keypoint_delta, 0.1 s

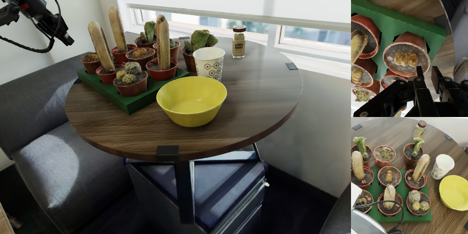R -382 228 785, 38 90 21, -80 21 56, 18. Camera 379, -7 59 80, 99 11 0

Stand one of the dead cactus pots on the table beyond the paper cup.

R498502516507497500500500505
